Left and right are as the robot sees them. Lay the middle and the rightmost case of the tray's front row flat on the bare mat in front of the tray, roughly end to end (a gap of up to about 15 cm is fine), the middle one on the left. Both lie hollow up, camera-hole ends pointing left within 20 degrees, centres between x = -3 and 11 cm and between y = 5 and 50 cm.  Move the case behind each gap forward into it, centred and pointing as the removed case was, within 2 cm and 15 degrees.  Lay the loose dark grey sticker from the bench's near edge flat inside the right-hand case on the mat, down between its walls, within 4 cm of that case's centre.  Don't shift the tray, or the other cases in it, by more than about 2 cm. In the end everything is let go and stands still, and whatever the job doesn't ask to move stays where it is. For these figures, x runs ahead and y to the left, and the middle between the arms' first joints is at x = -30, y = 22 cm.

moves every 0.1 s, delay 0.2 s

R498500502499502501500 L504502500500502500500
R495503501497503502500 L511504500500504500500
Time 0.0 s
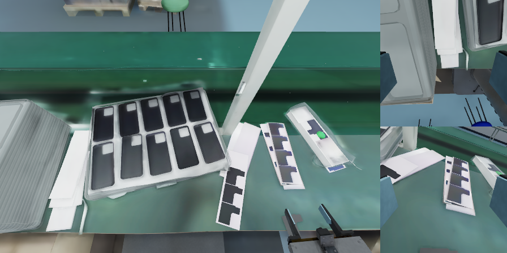C561 R580621253499537593595472512083e589597123 L378577276502600500600498501083e352553246

R485501508493509507500e495518525 L528510500501510499500e503500502
R477500514489516511500e479533546 L543517501502517498500e509503503
R466495521488520514500 L550521500503521499500
R462495524487523516500 L558522500503523498500
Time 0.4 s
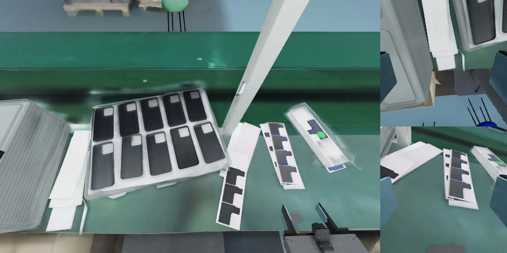C561 R577621256507545589598479503083e585602132 L386579277504600501600496491083e354553246

R458494526487523517500e421518591 L560523500503523498500
R458494525486523517500e433500593 L559523500503523498500
R460492526486523516500 L560523499503523498500
R459493526486523517500 L560523499503523498500
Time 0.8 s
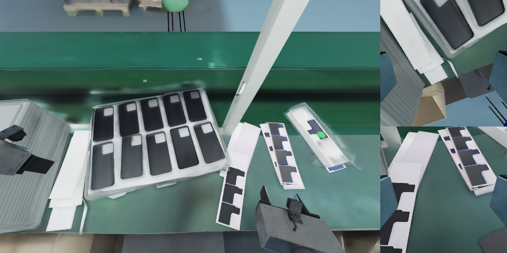C561 R563620265523565572595498470083e558613165 L409588278507600505591495459083e365557249

R461492526486523516500e497473596 L559523499502523498500
R464491526486523515500e502465587 L559523499502523498500
R465491525486523514500 L559523498503523498500e542510496
R464492524485523514500 L559522498503522498500e543509495
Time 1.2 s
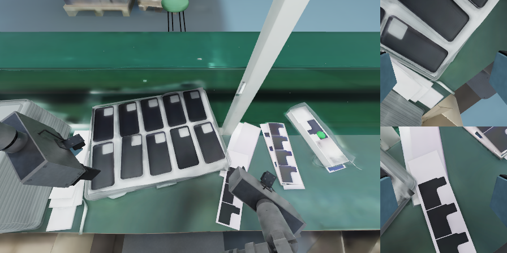C561 R546619275525586546577511437083e547604204 L434597279512599506572495430083e380561250

R464493523485523515500 L561522497503523498500
R465492523485523514500 L560522498503523498500
R470501519487520512500 L553526498503520498500
R475509515489517510500 L546530498503517499500
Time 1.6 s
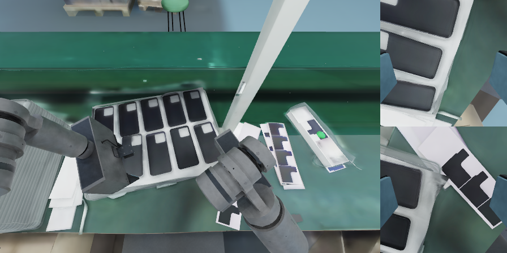C561 R532617285515597516546508412083e547586229 L458607280517598506544498410083e396563248

R485514506493509506500 L528527497501511500500
R494513502497503502500 L514521496500505500500
R497510498 L506512498e507511493
R498504497e505500501 L504504498e505508495
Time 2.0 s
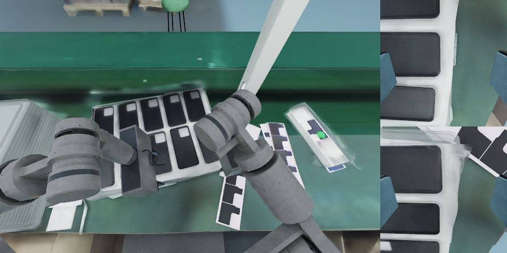C561 R523620292504600503527502404083e547573239 L473618280520598505525500403083e406563246

R498502497e505500502 L504501497
R500501497 L503500497
R499501497 L503500498
R499502497 L503500498
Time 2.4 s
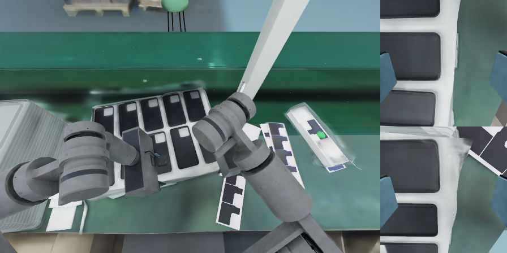C561 R522622291503600502527501404083e548573239 L474620280520598505525500403083e408566244

R500501498 L502500499
hold
hold
hold
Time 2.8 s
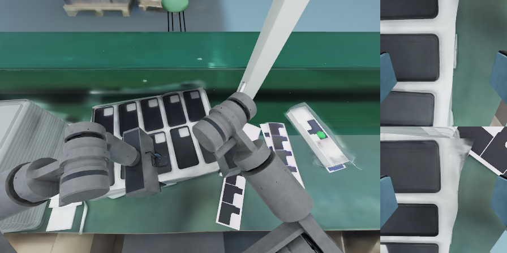C561 R522622291503600502527501404083e548573239 L474620279520598505524500403083e408566244

R500502500 L500502500
R500504500 L500504500
R501511501500500500478 L501511501500500500478
R502517502500500500478 L501517502500500500478
R503521502500500499469e511505500 L500520502500500500469
R504523502500500499476e512504501 L501522503500500500476
R507522502500500499471 L501522502500500500471e506512492
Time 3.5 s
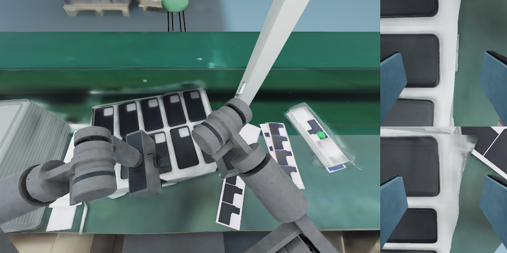C561 R522627291503600502528501404058e548575238 L475625280520598505524500403057e408568243

R504521501500500500478 L501520502500500500478e506512492
R502516501500499500485 L502516500499500499486
R501512500499499500492 L501512500500500500492
R500509500 L500509500
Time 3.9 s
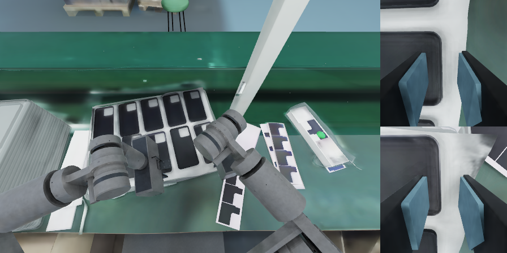C561 R523636292504600502528501404024e551577238 L475634281520598505524501403023e410572241

R500507500e507499502 L500507500
R501504500500500500481e508499503 L500504500500500500482
R504501501501501499481 L500501500500500500482
R500500500500501500495 L500500500499500500495
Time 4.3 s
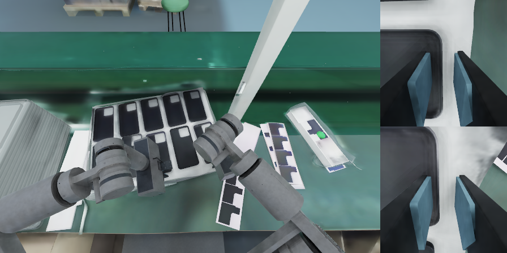C561 R523640292503600501529500404012e552577238 L475637281520598506524501403012e410573240

hold
hold
hold
R500494500 L500493500
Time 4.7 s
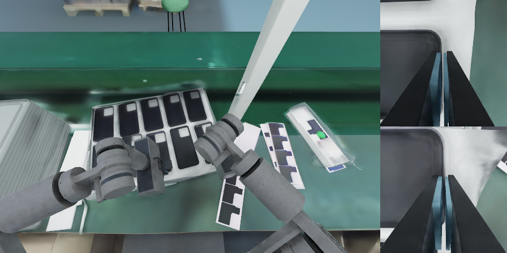C561 R523640293503600502528501404002e553577238 L475637281520598505524501403002e411573240

R500487500 L500487500
R500484500 L500485500e501498500
R500484500 L500484500e501498501
R500491501 L501490500
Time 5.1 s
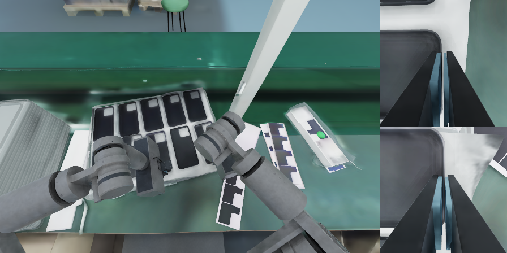C561 R523637292504600501528500404002e553576239 L475635281520598505524500403002e411572240

R500498501e504497503 L501497501
hold
hold
hold
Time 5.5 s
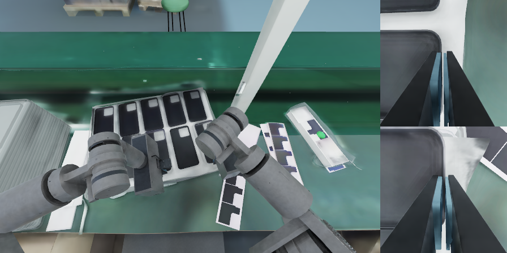C561 R524634292504600501528499404002e554575240 L475631281520598505523500403002e411571240

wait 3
R499499498500498500499 L499500498500498500499
R499500496500496500499 L498500497500496500499
R498500489500487500499 L496500491500486500499
R497500481500479500499 L494500485500477500499
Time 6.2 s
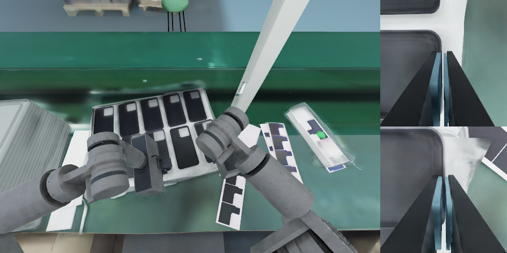C561 R523633292503600502530501404002e555575239 L476631281520598505526500403002e411572240

R495501475499474501499 L492502480500472500499
R495502472499470501499e517515493 L491502478500468500499
R495501471499469501499e517513494 L492501476500468500499
R496501471499468501499 L492501476500468500499
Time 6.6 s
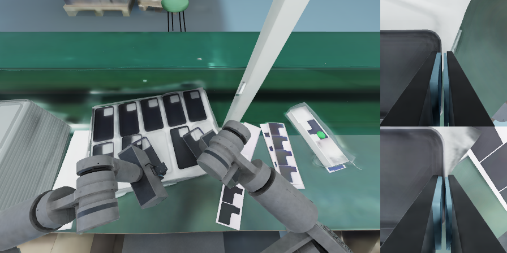C561 R521633283502600502560501420002e558581237 L472631274517598513560500420002e409581235

R495501471500468501499 L492501476500467500499
R495501471500469501499 L492501476500467500499
R495501471499469501499 L493501476500468500499
R495501471499469500499 L492501476500468500499
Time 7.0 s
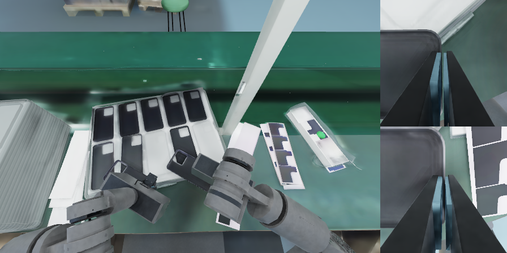C561 R519633271500600502590501457002e564586234 L468631265507598519592501460002e412589227

R496506475499474500499 L492506480500473500499
R497511479499478501499 L494511484500479500499
R498525487500487501499 L497527491500488500499
R499538494500495500499 L500541496500495501499
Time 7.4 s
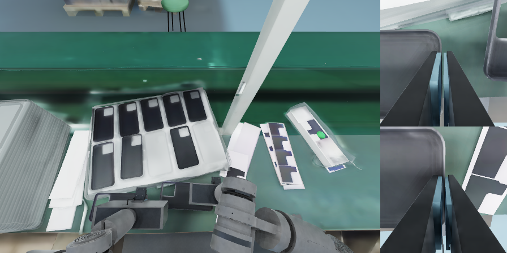C561 R517635260499600501600501499002e567589231 L464633256499598521600500504002e414593222

R502536497 L499538496
R502529498 L498530498
R501518499 L499519499
R500509499 L499511499e504506488
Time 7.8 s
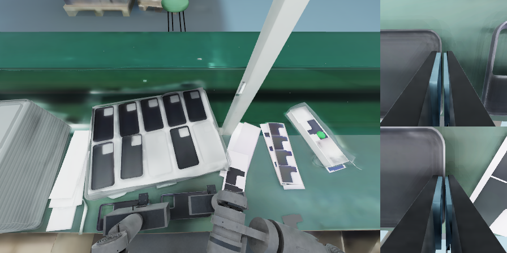C561 R516648257498600500600502507002e570594227 L464647254497598520599501512002e413599216

R500504500500499500514 L500504500500500500514e505504490
R500501499500499500514 L501502498500500500514
R500500499500500500507 L500500500500500500507
hold
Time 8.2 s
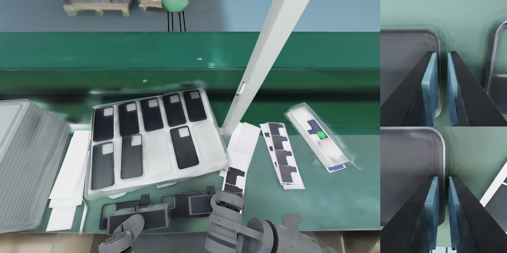C561 R517652257498600500600502508011e570595225 L464651254496598521599501511011e413601212

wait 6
R500496500 L500497500
R501492500 L500494500
R500476501 L500480500
R499461501 L500466500
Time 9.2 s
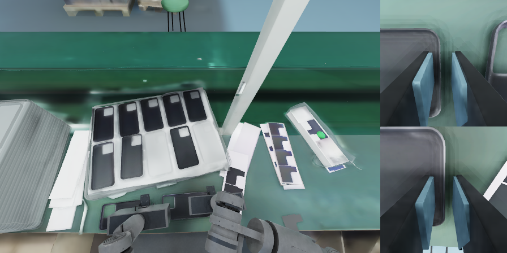C561 R517651257498600500600502508015e570595226 L464650254496598521599501512015e414600213

R497452508503500501500 L500456508502500500500
R496447515505499501500 L499451514504500500500
R492458532511498502500 L496459530509499500500
R488470548517497503500 L494469544512498500500
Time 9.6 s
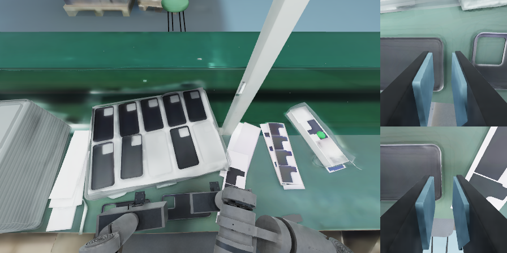C561 R517634259499600502600501507015e569590231 L463636255497598521599501512015e414595220

R489485554520497502500 L492484550513497500500
R489495558521497503500 L490494554514497500500
R489499557520497503500 L489498555514497500500
R490499557520497502500e500504497 L489498556514497499500
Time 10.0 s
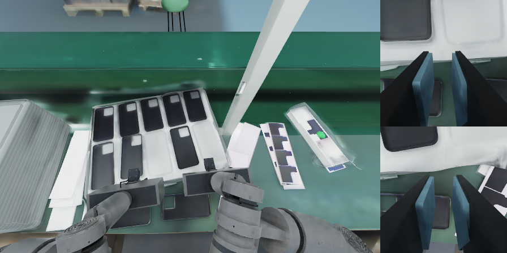C561 R511623279493596528599504513015e567583237 L461625273497593538599498515015e412588229

R490500558521497502500e498507495 L489499555514497499500e492500503
R488501556520497503500 L488500554514496500500e496501500
R489501556520497503500 L489501552513496500500
R490500557520498502500 L489500554513497500500
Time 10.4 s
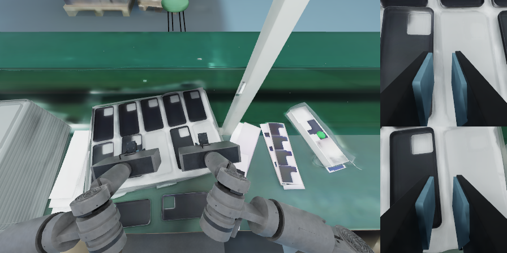C561 R506622305487582556598504518015e568584236 L457624298495582557598493518015e406586233

R490501555520498502500 L489499553513497500500
R489500555520497502500 L489499551513497499500e504495502
R492504542515498501500 L492504537509498499500e507500497
R494507531511498501500 L495510523505498500500
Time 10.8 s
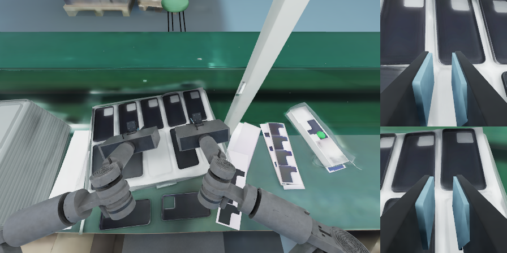C561 R502622330481560578597502523015e566584235 L453624321493569572597488521015e405584235

R496516516506499501500 L498516512503499500500
R500523505 L499520503
R499517500 L500515500
R499510499 L500509500
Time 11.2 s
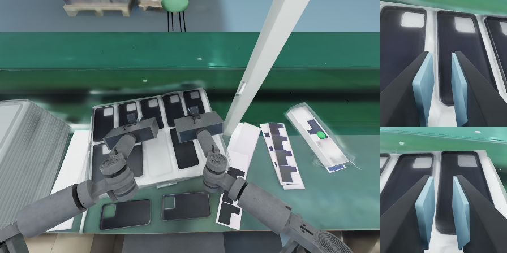C561 R500627341479548585597500524015e559584234 L450628330492564577596486522015e407584234

R500505500 L500503500e504504495
Le504503495
hold
hold
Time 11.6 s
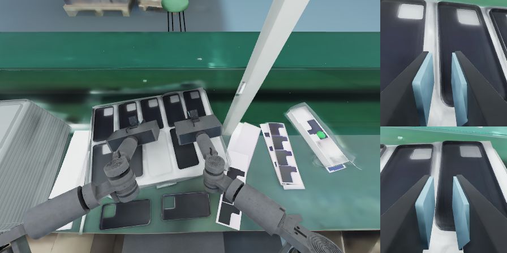C561 R499631341479548585597500524015e557585233 L450632330492563577597486522015e408585233

hold
R498505499500499500500 L500505499
R496510498500497500500 L500510498
R497511499 L499511498
R499511500 L499510499
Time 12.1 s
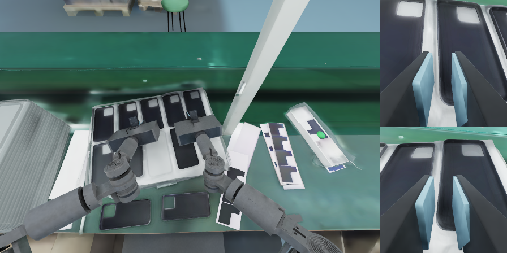C561 R499632341477548585597500526015e556585232 L450633330492563577597486522015e408585233

R499507499 L500507500
R499504499 L500504500
hold
hold
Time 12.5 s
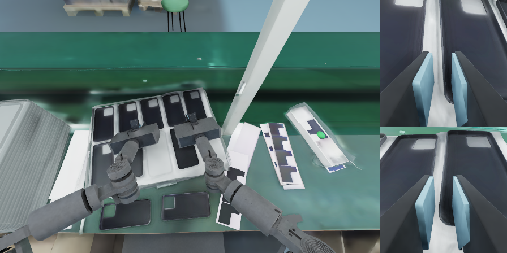C561 R498635341477548585596499527015e555586231 L450636330492563577597486522015e408586232

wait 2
L500501499
L500502500
R500500500500500500485 L500502500500500500485
R500500500500500500485 L500501499500500500485
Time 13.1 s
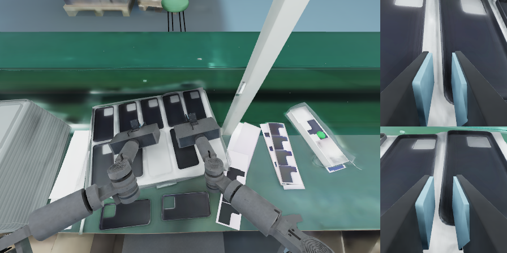C561 R498635341477548585596499527015e554586231 L450636330492563577597486522015e408586232

hold
hold
hold
hold
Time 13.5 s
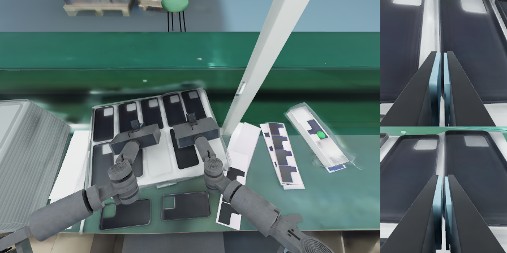C561 R497635341476548585596500527002e554586231 L450637330492563577597486522002e408586232

R500493499 L500493499
R500485497 L500486497
R500482496 L501483497
R501483497 L500483497
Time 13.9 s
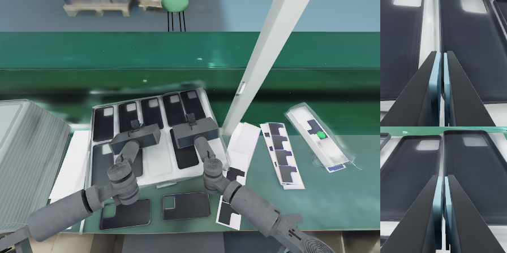C561 R496634339476548584596500528002e555586232 L451635329492563577597486521002e408586232

R500490499 L500490498
R500497500e504496504 L500498500
Re503497503
hold
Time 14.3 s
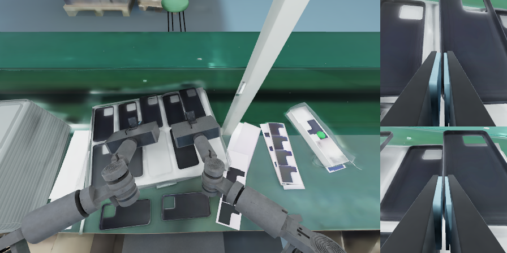C561 R496629338475548584596501528002e559586233 L451630328492563577597486521002e407587232

hold
hold
hold
hold
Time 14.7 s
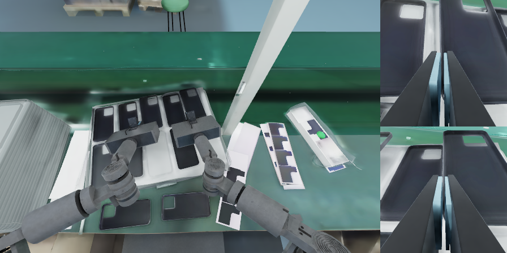C561 R496629338475548584596500528002e560585233 L451630328492563577597486521002e407587232

R502500496 L501500495
R503501491 L502500491
R510503473500500499499 L507501473499500501499
R516504456499500498499 L512501456
R520506446498500498499 L516502445499500501499
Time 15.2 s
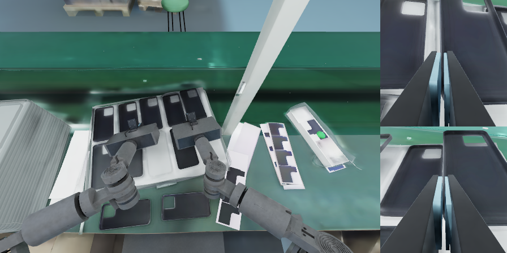C561 R497628335476548584596500528002e564587232 L451630324491564577596486522002e407589230

R521506442499499497499 L516503441498499501499
R521507441499499497499 L518503441e517522461
R521507442 L517502442498500501499e518520459
R515507457499500499499e516519469 L512505454
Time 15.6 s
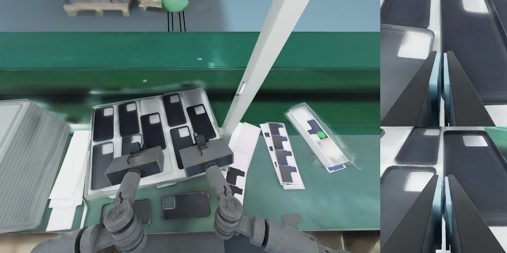C561 R506630312477550584596496528002e578597223 L457630302489564576597489523002e410598219

R510508471e508514476 L509505470
R506512486 L505509485
R501514496 L502514495
R501511500 L501510499
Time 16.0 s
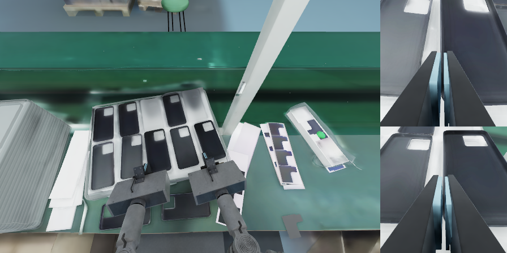C561 R512633296478551583596495528002e586604212 L462632285490566575597489523002e414603207

R500507499 L500506500
R500503500499500499514 L500503500500499501514
R500501500499500499511 L500501500500500501511
R500500500500500500505
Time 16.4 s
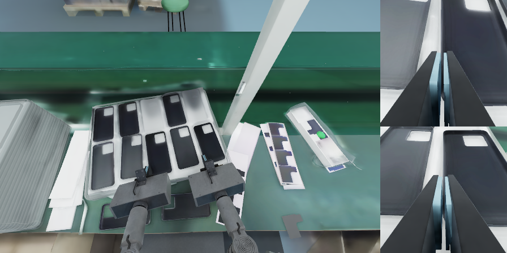C561 R512637296478551583596495528005e586604210 L462635285489565575597490524005e414604206

hold
hold
hold
hold
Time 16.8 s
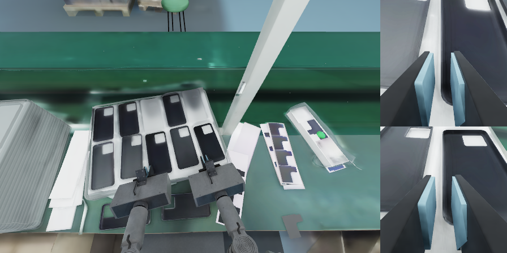C561 R512637295479552583596494528013e586604210 L462636285489565575597490523013e414604206

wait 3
R501489499 L500498500
R502478499 L500497500
R512475492495501499505 L500490500
R523477484491501499505 L500483500
R536487475487502498513 L498478500499500500500
R547498469483503497511 L497475500499501501500
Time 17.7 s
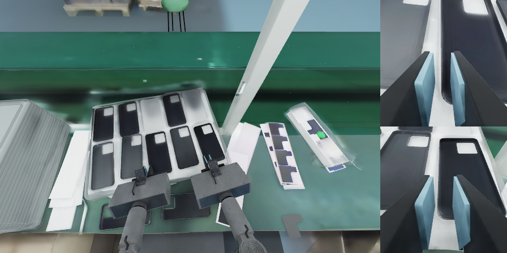C561 R516629292480557580596495528016e588603212 L462633284489566575597490522013e414604206

R549501467481502497514 L493477501498502501500
R551501466481503497510e521499490 L489481501496502502500
R551500467482503497514e517500488 L484482502496504502500
R549501465481503498511 L480484502495506501500
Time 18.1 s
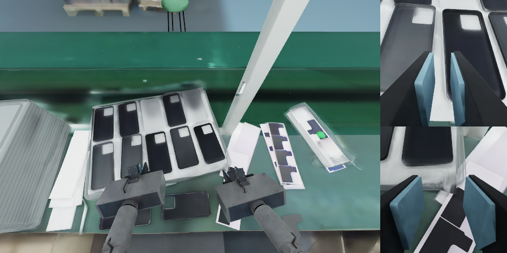C561 R536628279486576563597497525036e598600211 L459624284491568573598492520013e414603209

R551500466482503498514 L478485501494506501500
R551500467482503497510 L476484502494506501500
R551501466481503497514e517495492 L477483502494506502500
R550501467482503497511e515497490 L478483502494506502500
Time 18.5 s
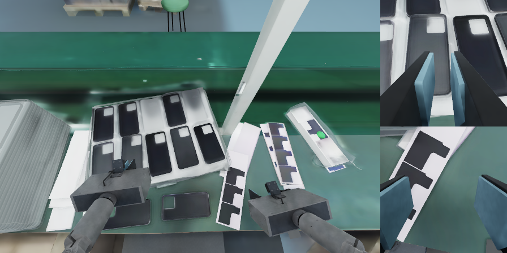C561 R557629264492592539598500521056e607598208 L451617284495574567599496512013e410602213

R548513467482503497514 L482486502495505501500
R549523468482503497510 L484488502497504501500
R537533475486503498508 L488491501498503500500
R525539483491502498500 L492494501498502500500e490495511
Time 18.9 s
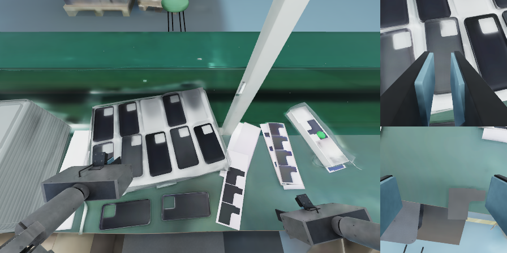C561 R579633250497599512599500517076e616596203 L442611285499579561600499503013e406600219

R513528490495501499500 L496497501e491495510
R504515496e497506491 L497497502
R501506499e496505496
R499502499
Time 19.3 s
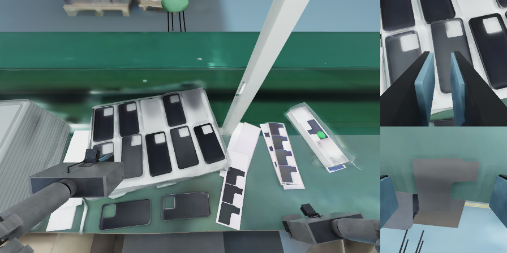C561 R589645243500600500599500514082e620596195 L438609285500581559600500501013e403598222

hold
hold
R499505500501499499500
R498511499
R498512498
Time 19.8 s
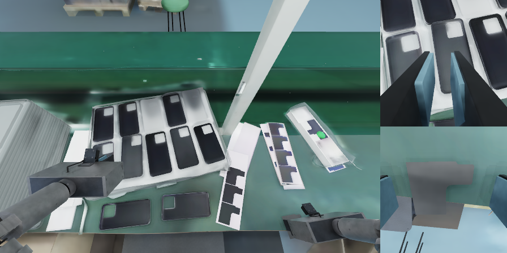C561 R589647244501600501599499514082e620597193 L438609285500581559600500501013e403598222

R499511499
R499507499
R499504499
hold
